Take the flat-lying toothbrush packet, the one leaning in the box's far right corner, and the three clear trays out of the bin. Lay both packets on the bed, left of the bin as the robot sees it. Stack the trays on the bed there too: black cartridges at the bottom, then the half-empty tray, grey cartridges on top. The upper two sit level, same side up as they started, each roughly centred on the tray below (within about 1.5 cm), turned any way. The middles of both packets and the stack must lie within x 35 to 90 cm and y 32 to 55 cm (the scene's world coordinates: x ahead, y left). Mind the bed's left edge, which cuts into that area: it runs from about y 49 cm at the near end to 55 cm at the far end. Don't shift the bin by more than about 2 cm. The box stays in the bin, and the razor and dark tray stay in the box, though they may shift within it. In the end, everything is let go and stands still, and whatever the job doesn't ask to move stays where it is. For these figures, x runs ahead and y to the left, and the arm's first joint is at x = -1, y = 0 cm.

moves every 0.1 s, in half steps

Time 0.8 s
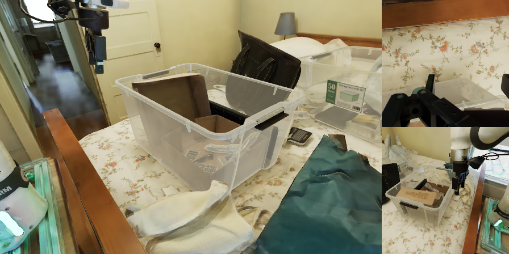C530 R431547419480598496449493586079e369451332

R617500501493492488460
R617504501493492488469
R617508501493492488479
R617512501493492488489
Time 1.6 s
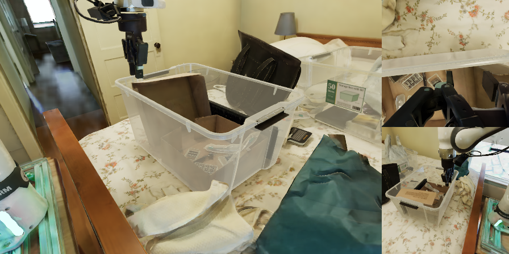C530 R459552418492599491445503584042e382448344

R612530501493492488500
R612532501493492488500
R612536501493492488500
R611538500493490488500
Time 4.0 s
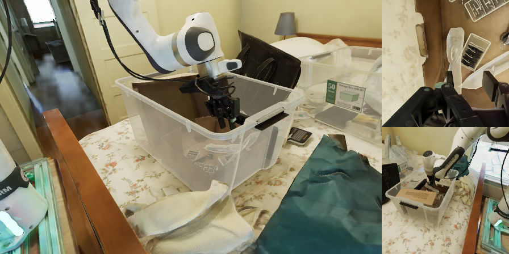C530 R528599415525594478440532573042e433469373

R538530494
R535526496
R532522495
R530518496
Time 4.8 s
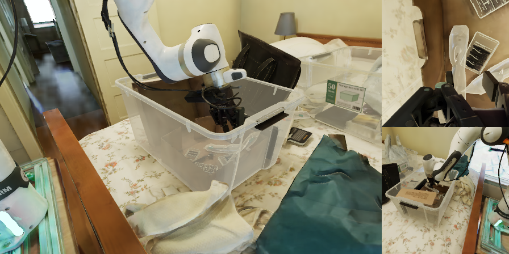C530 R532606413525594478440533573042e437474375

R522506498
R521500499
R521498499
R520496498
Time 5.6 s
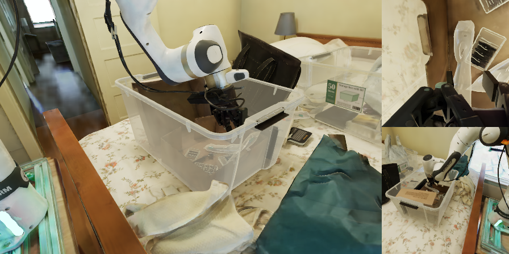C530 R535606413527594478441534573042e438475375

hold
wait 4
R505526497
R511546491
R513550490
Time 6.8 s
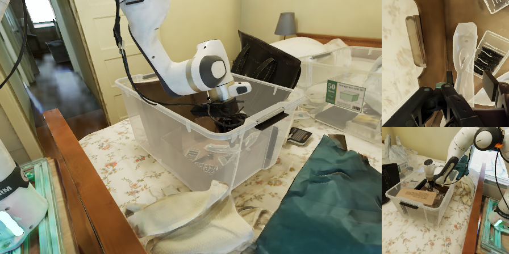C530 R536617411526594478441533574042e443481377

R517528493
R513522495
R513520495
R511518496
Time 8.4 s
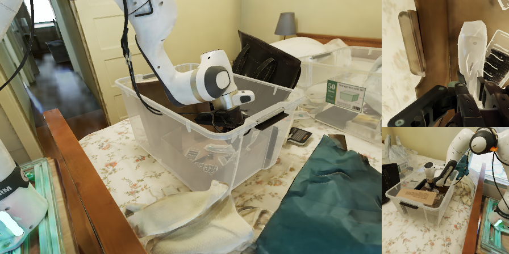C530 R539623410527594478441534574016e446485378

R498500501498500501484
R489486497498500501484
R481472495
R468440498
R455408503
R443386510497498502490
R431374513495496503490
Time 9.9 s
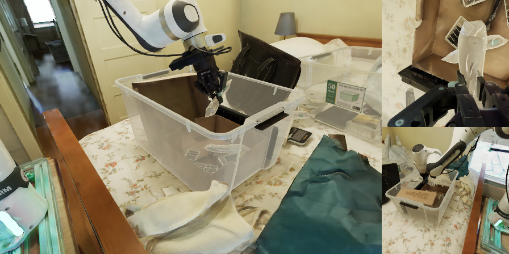C530 R520581434532592476424540552016e424465375

R394384581484466516490
R395390585484466516490
R405408575484468516490
R413424565486472515490
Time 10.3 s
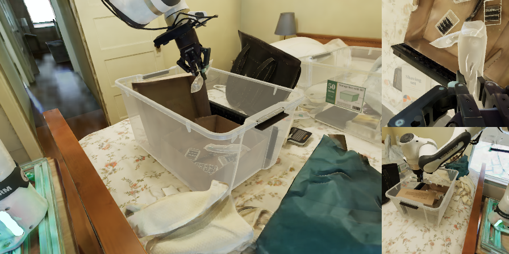C530 R507566448533591475416541537016e417461376

R421438556486474515490
R427446553488476514490
R425450554488476514490
R424452556488476514490
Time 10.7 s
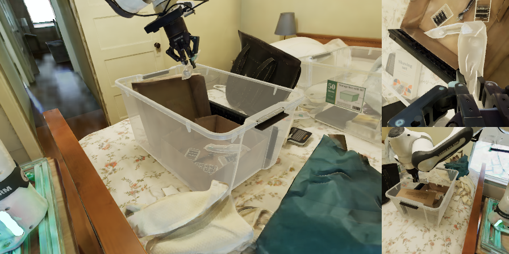C530 R499558458535590474412541525016e414461378

R422458560486476515490
R419464564486476515490
R421472567486476515490
R422480569486476515490
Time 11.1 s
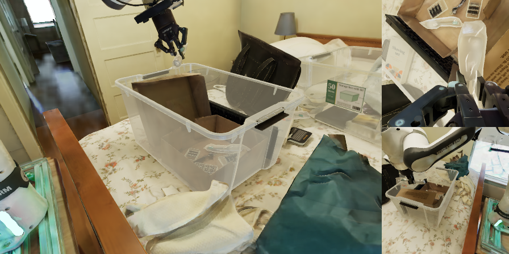C530 R490553467536590474410540515016e412462381

R423486571486476515490
R425488570486476515490
R425494570486474515490
R426498571485474514490
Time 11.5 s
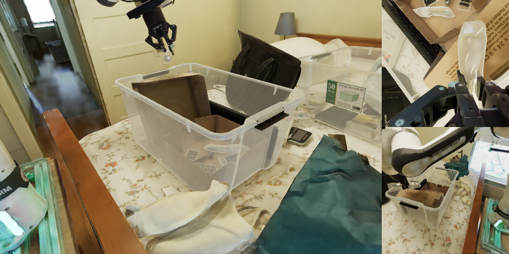C530 R478552479536590474407538502016e411465387

R428500570485474514490
R429506569484476512490
R431510568484474512490
R434512569483474510490
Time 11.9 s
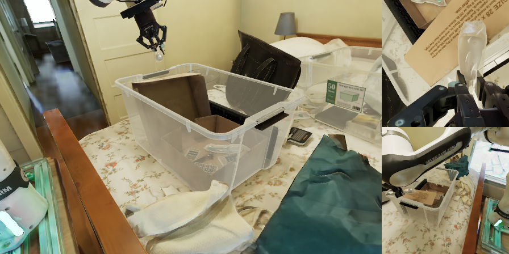C530 R469553488536590474407535492016e410470393

R434518569484474509490
R436522568484474509490
R435524566484474509490
R436530561484474509490
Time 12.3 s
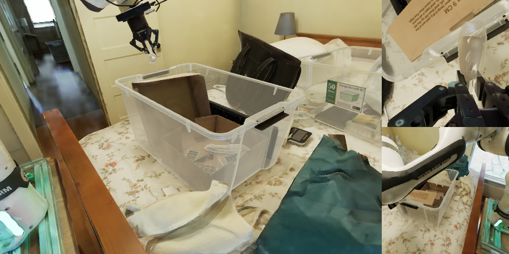C530 R458558500537589474408532479016e409477402

R435536559484474509490
R437542555484474509490
R442554543483474510490
R448564533483472510490
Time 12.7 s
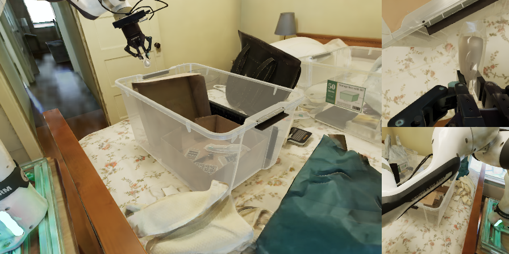C530 R450565507538589474409530470016e407484408

R453570523484474509490
R467574503484472509490
R477578488486472508490
R485580479489472509490
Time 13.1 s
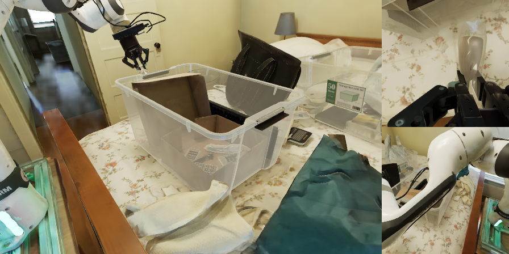C530 R445577509539588472412525459016e406490412

R493582465489470509490
R499580454489470509490
R502578448487470510490
R503578445487470510490
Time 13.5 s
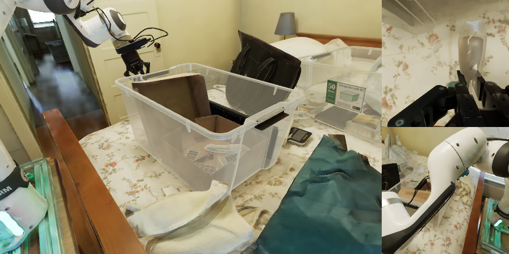C530 R445593505540587472418521447016e408491412

R499576447489470509490
R498576450489470509490
R497580455491474508490
R497582460491480508490
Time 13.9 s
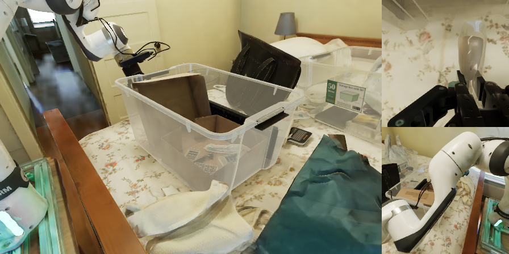C530 R445606499541587473423517438016e410491412

R499580466492484507490
R499560475495486508490
R500550484497490506490
R500540488499492505490
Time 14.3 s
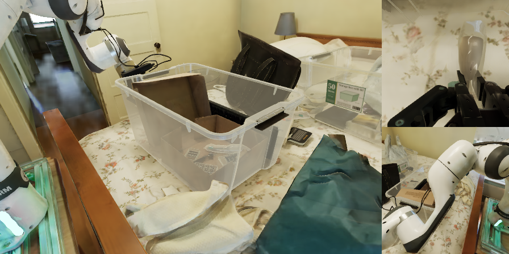C530 R446617496541587473425515435016e411495413

R499534491499492505490
R498532492498494504490
R498528492499494503490
R496522493
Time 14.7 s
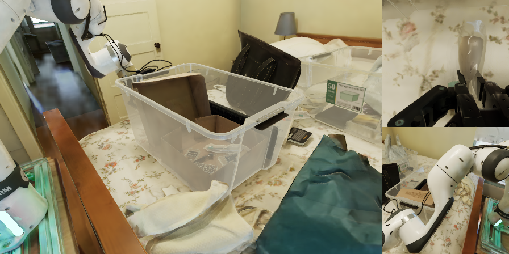C530 R446623495541587473426514434016e412497414

R497518495
R497516495
R497514495
R497514495
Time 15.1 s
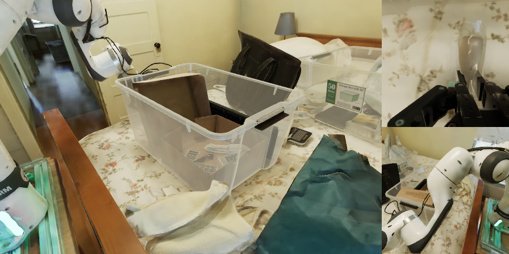C530 R446625495541587473427514433016e412499414

R496508498
R496504498
R496500500
R496496500
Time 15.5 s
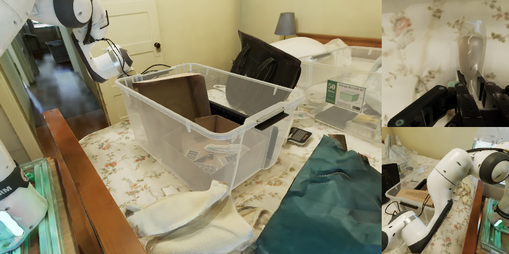C530 R446627494541587473427513433016e412499415

R496496500
R496496500
R497496499
R496496498
R498496497
R498496497
R498496497
R500496496
R500496496
R500494496
R501494497
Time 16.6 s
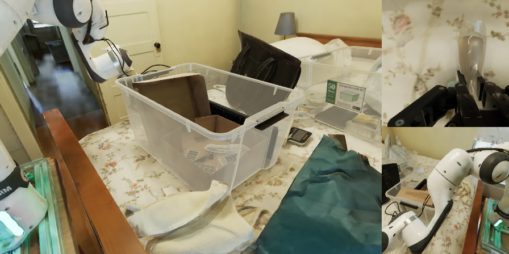C530 R445627495541588474427514433016e412499415

R501494497
R502496499
hold
hold
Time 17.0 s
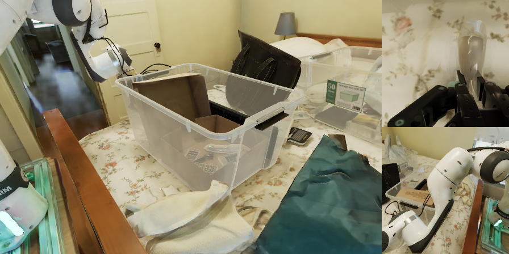C530 R446626494541587474427514433016e412498414

hold
hold
R500502500498500501526
R500500500498500501526
R500500500498500501526
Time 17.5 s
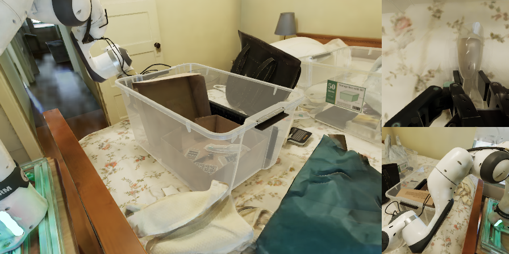C530 R446626494541587474427514433031e412498414

R500500500498500501516
R500500500498500501506
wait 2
R498472492
R496442486
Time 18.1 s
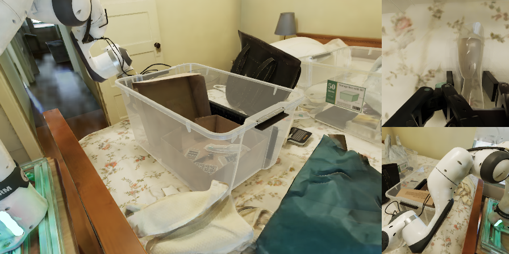C530 R446625495541587474427514433042e412497414

R500400488
R502366487498502501500
R507342491504520502500
R510332494508536502500
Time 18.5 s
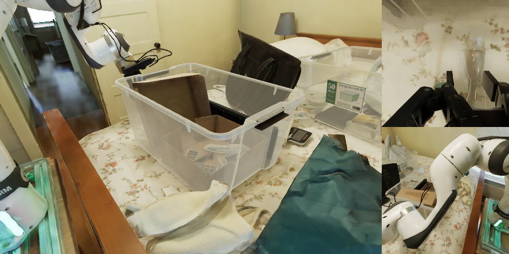C530 R448608496542587474425517436042e410489410

R516332500513546502500
R521338508514554501500
R526346517518558499500
R530352524518560499500
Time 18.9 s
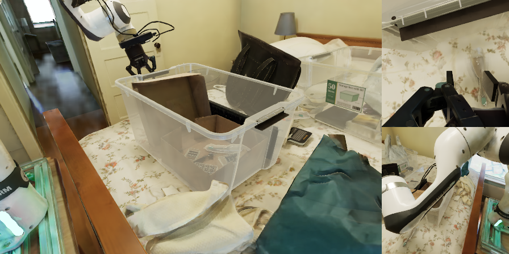C530 R452582498537589472413522456042e409481405

R542358520518560499500
R554362512518560499500
R574380487518560499500
R588394464518562499500
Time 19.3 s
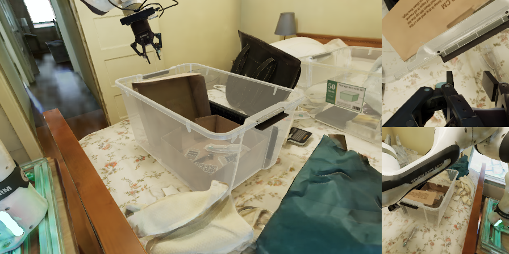C530 R462560499532590471405528483042e410480403

R587430447516556500500
R579458437514552501500
R567478433513546499500
R555496428512544500500
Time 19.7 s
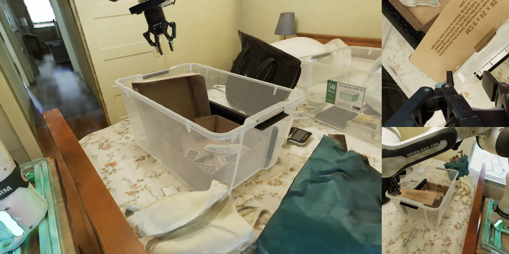C530 R476552490526592471405530508042e414477399

R551504426512542497500
R550510427515542498500
R550516424515542498500
R551520421515542498500
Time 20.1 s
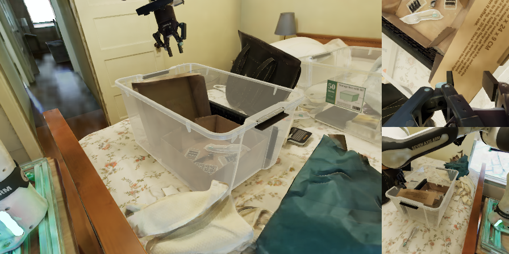C530 R486552480523593471409531527042e417473393

R549522422517540497500
R548526423517540497500
R545528423517540497500
R543530424517542497500
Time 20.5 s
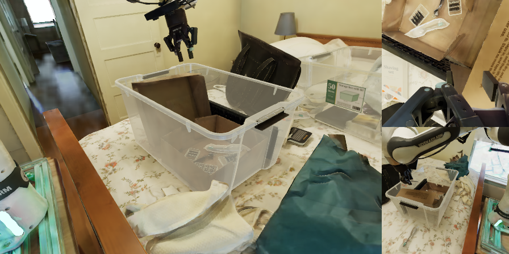C530 R495555470520594473415530543042e418469388

R544532425517542497500
R544534425517542497500
R543536428517540497500
R543540431517540497500
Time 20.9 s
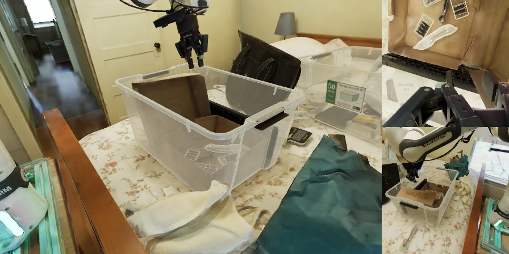C530 R505560457517595475426529561042e420467383

R541542432517540497500
R542544433517540497500
R540550434517540497500
R538554438517542497500
